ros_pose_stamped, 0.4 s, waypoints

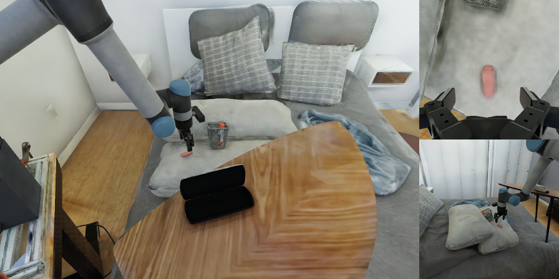R 638 78 -251, 1 0 -100, 1 -100 0, 85. Camera 409 -670 455, 32 68 -66, 91 -42 0
pose: {position: {x: 0.6378, y: 0.0784, z: -0.2515}, orientation: {x: 1.000, y: 0.004, z: 0.004, w: 0.001}}
gripper: {position: 0.0846}

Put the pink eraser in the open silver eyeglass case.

pose: {position: {x: 0.6364, y: 0.0778, z: -0.2536}, orientation: {x: 1.000, y: 0.004, z: 0.002, w: 0.000}}
gripper: {position: 0.0850}
